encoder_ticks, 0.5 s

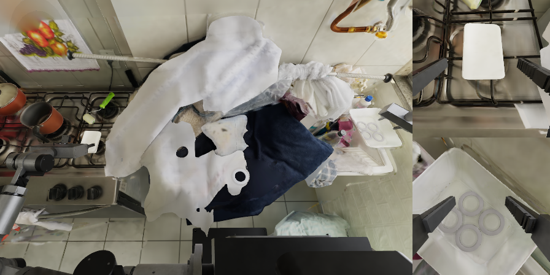R joints -1 51 -39 -25 109 47 35, 602 -748 60, 36 -35 -86, -70 -71 -1, 68. L joints 36 11 -35 -83 -81 54 -3, 466 718 100, 57 2 -82, 0 -100 -3, 92. Camera 83 159 893, 47 0 -88, 0 -100 0
2036,2632,1606,1761,3291,2583,2446,68,2455,2174,1646,1098,1130,2666,2019,92

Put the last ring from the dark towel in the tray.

2168,2591,1548,1595,3222,2618,2555,68,2455,2174,1646,1098,1130,2666,2019,92
